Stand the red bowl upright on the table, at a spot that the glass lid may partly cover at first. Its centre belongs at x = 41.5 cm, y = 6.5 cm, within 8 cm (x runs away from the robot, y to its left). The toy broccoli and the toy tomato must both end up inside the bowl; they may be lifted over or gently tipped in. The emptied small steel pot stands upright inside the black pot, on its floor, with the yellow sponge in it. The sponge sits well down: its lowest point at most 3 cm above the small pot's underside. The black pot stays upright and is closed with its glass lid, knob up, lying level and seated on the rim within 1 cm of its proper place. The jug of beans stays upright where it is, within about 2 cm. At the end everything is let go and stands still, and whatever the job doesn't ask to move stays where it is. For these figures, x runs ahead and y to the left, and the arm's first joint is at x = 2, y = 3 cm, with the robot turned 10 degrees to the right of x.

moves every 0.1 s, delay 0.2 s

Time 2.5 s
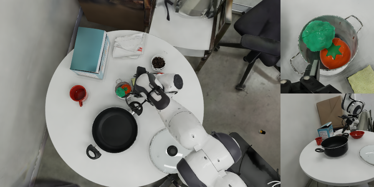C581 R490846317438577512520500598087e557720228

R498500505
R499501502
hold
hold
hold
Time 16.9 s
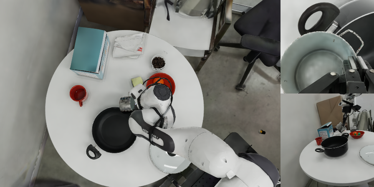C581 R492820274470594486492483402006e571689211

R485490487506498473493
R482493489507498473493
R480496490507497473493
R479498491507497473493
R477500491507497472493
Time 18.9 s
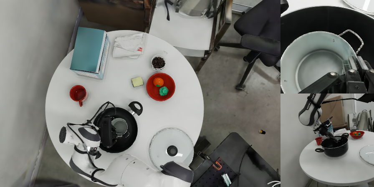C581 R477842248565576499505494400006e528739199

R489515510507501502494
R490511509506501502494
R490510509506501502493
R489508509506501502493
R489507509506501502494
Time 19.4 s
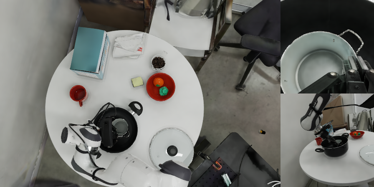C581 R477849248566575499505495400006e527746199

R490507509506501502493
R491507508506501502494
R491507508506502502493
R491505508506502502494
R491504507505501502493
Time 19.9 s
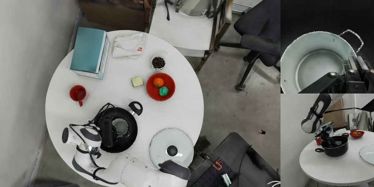C581 R476853249566575500505495400006e527750199

R493503507505501502493
R493502506505501502493
R493502506505501501493
R493502506505501501493e500508499
R494502506504501501493
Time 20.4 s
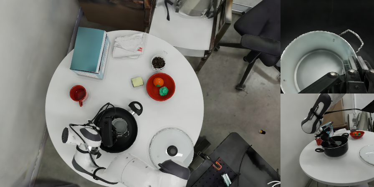C581 R476854249565576500505496400006e527751199

R496501504503500501493
R498500504
R498500503
R498500502
R498500501
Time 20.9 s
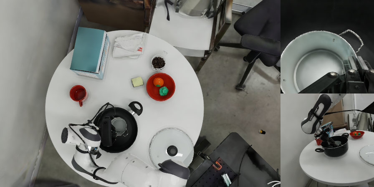C581 R475854250565576501504499400006e527753199

hold
hold
hold
hold
hold
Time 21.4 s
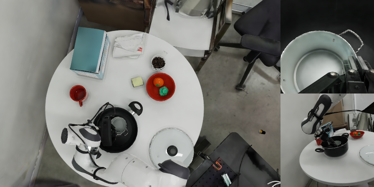C581 R475854251565576503504500400006e527753199

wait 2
R500500499500501500533
R500499499500501500533
R498487499500501500533
R497475499499500500523
R495461500499500500514
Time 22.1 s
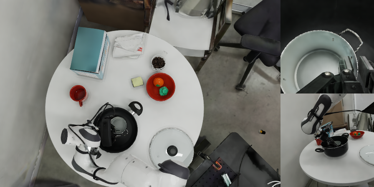C581 R474854251564577503504500400021e527753199

R494451499499500499505
R496445497
R498444496498500496500
R500446500498498497500
R500449506498497498500e501481499
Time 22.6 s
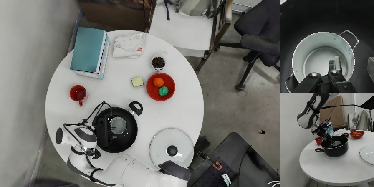C581 R470843251562578503503502400040e527748199

R505460520498493499500
R511469531498490500500
R518482539498488501500
R521493544498487502500
R524498545497486502500
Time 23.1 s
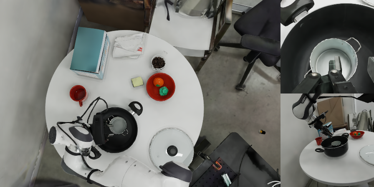C581 R467829257560580507508503400040e527741199

R525499544497486502500
R524499542498486503500
R524498541498486503500
R524497541498486503500
R524497541498486503500
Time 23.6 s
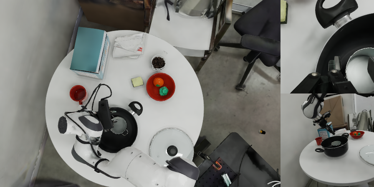C581 R471831274553583516523505403040e531733204

R523497541498486503500
R523498542498486503500
R523500542498486503500
R523501542498486503500
R522504541499486503500
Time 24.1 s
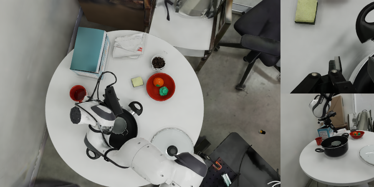C581 R476833291543587524538507408040e536728209

R522506541499486503500
R520512538499487502500
R519517535499488502500
R515513525499491501500
R513518521499492500500
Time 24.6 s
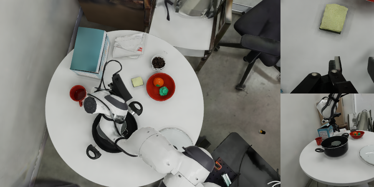C581 R481837306533589530550510414040e540727215

R511519517499493499500
R510520517499494499500
R509516515499495499500
R508514516500496499500
R507511515500496499500
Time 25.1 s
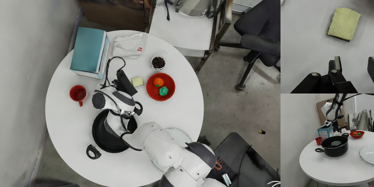C581 R485844312529590532556511418040e542730218

R506510515500497499500
R506509515500497499500
R506508515500497499500
R506508515500497498500
R506508515500497498500
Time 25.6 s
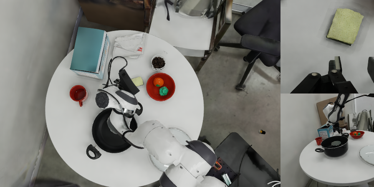C581 R486849313528590532556511418040e543732219

R505506514500497498500
R504504513500497499500
R503502513
R503501512
R503500511
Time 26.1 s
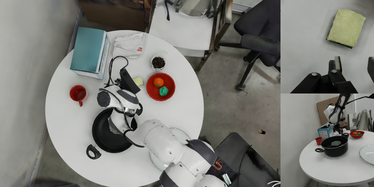C581 R487851314528591532557511418040e543734220

R503500511
R503501509
R502501506
R501501503
hold
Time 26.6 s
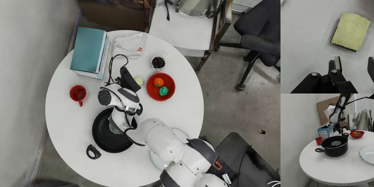C581 R488851317528590532559511420040e543735221

hold
R501498498
R502498498
R502498498
R502498498
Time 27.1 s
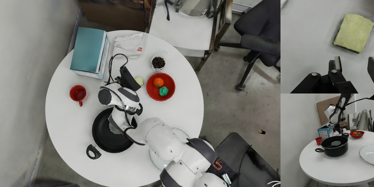C581 R488851318527590533559511420040e543736221

R501498498
R500499498
R500499498
hold
hold
hold
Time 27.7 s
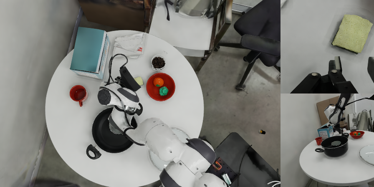C581 R488851317528590533559510420040e543736221

hold
R503507502500501500534
R506515505500501500534
R508523509500501500532
R509529511500500501523
R505524511500500501514
R503524512500500502505
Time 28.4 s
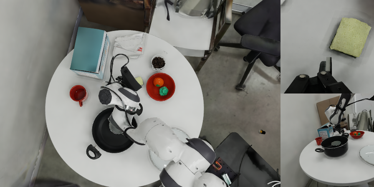C581 R490854318530590532559509420064e543738221

R501521513
R501520512
R499516511
R499515510
R499514509500498502500
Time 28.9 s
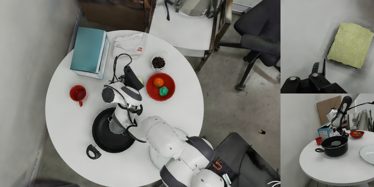C581 R493860320531590532558509419074e544744223

R500514509
R500515508
R501515509
R501514508501499503500
R499511508501499503500
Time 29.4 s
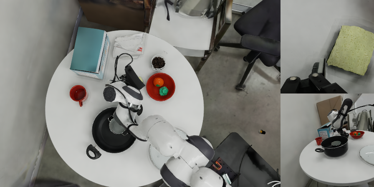C581 R495863322531590532558508419074e545747224

R497509507501499503500
R496507506501499503500
R495507506501499503500
R496507506500499503500
R496507505500499503500
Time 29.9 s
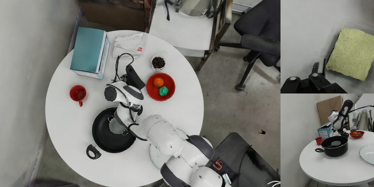C581 R496865322532589532558508419074e545749224

R497507505500498503500
R497505503
R498503502
hold
R498499499
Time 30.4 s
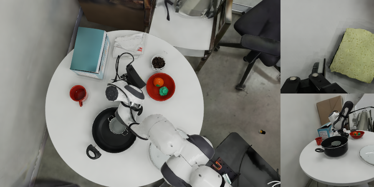C581 R495866324529590533559510420074e546750225

R498499498
R499499498
hold
hold
hold
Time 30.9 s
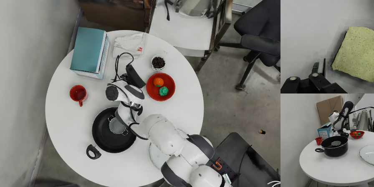C581 R494867324528590533559510420074e546751225

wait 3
R501499499500501500460
R501499499500501500460
R501499499500501500460
R501499499500501500460
R501499499500501500460
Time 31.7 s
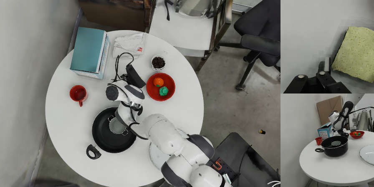C581 R494867324528590532559510420057e546751225

R501499499500501500460
R501499499500500500460
R501499499500500500460
hold
hold
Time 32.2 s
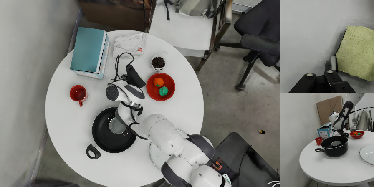C581 R494866324528590532559510420047e546751225

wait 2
R499488497
R496475495
R494462493
R493454491
R494450488
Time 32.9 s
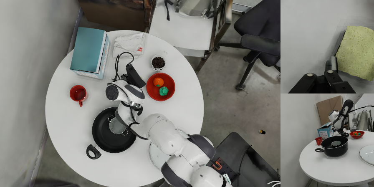C581 R494863324528591532559510420047e546747225

R496451486
R499452484499501498490
R500453482499502499490
R500454479498504502490
R500455475497505504490
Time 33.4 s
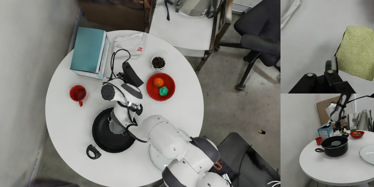C581 R489846322525591533559513420047e546732222

R499459469496507508490
R498462465495508512490
R495469461494510517490
R495476458493511521490
R495483456493512523490
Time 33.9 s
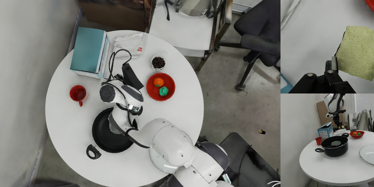C581 R486830313518594528553515417047e549716218

R495488455493513524490
R495492455493513524490
R494495455493513524490
R493496456493513523490
R493497457493513523490
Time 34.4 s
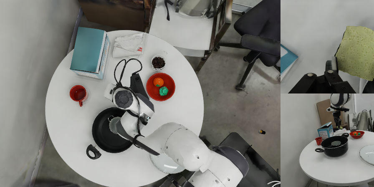C581 R480825297491598519535521409047e558701216

R493497458493512523490
R492497460493512524490
R493498462494511524490
R493499464495510524490
R492503465496509524490
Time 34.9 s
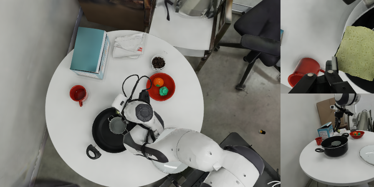C581 R475824279463592513513519403047e568696217

R489508467497509524490
R490509480498506518490
R490518489499504514490
R489522497501502512490
R488524500502501511490
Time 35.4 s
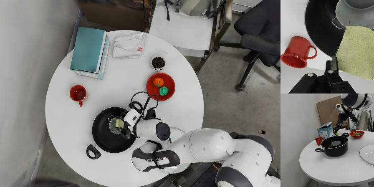C581 R473825263442580514498515401046e579700226

R489521502502500509490
R490520506502500507490
R491518509502500505490
R491516511501500504490
R491515512501500503490
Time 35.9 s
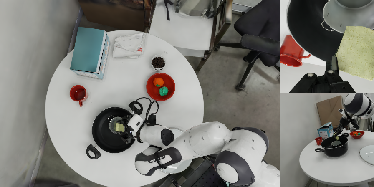C581 R472831259435575515495516401046e582709234

R491514514502500503490
R491515515502500503490
R492516515502500503490
R492516516502500502490
R493514516
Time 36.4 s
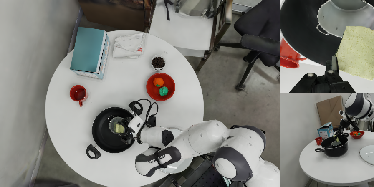C581 R472834258434574515495515401046e582713236

R493511517
R493509516
R493509516
R493509515
R494508514
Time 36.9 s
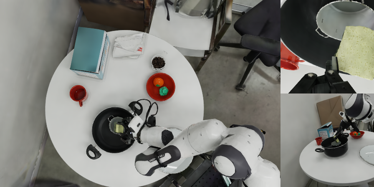C581 R472836258434573515495515401046e582715237

R494506510
R495503506
R497500502
R499498500
R500498499
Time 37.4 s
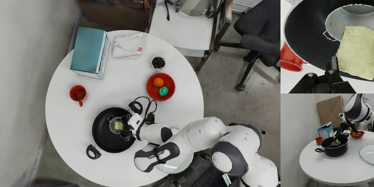C581 R470838262433572516495517402046e581719238

R502498499
R502498499
R503498500
R503499499
R503499499
R502498499
R502498499
R502498499
R502499499
R502499498
R502500498
R502500498
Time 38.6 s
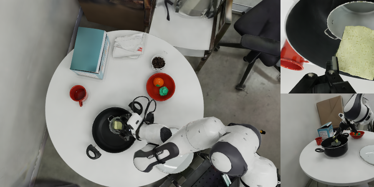C581 R470838262432572516495517402045e581719238

hold
hold
hold
R500507500498501500490
R500514500497502500490
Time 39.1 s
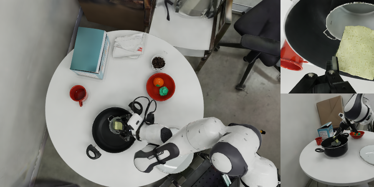C581 R470838262433572516495518402045e581719238

R499520500496502500490
R497525499496502500490
R494527499496502500490
R492526501496502501490
R490523503497502501490
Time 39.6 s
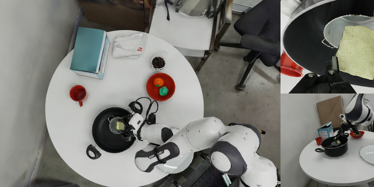C581 R472842261434574516494515401045e581720239

R489518504497501501490
R490517504
R490517503498501501490
R490518502497501501490
R490518502497501501490
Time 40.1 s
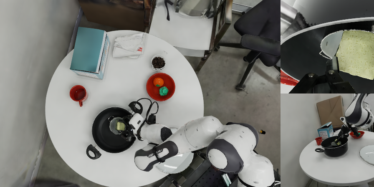C581 R472846261435574515492513401045e580724240

R490518502497501501490
R490515503
R491513502
R491511502
R491509502
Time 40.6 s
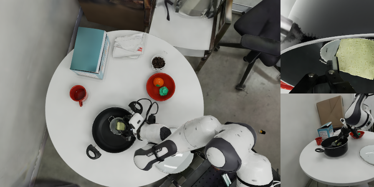C581 R472849261435575514491511401045e579726240

R491509502
R491509502
R492508501
R494506501
R497503501
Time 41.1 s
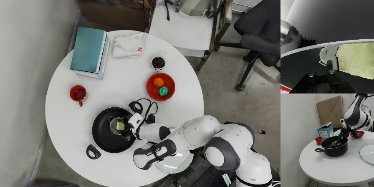C581 R471851262435575514491510401045e579728240

hold
hold
R501498500
R501498499
R502499499
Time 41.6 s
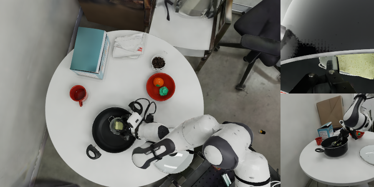C581 R470852262434574513490510401045e578730241

R502499499
R502499499
R502499499
R502499499
R502499499
R502499499500500500515
R502498499500500500515
R502498499500500500515
R502498499500500500511
R502485499
R501473499
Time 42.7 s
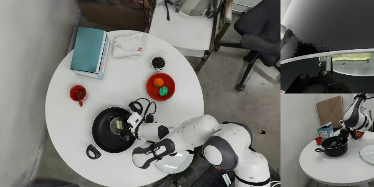C581 R470852262434574513491510401059e579729241

R502459499
R502451498
R507448496
R510449495
R521456490497503496500
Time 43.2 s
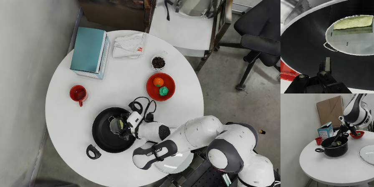C581 R469842263433573514491511401060e580722239

R529462486496505493500
R538475481495507490500
R544483478494509489500
R547491476493510488500
R548496477493511487500
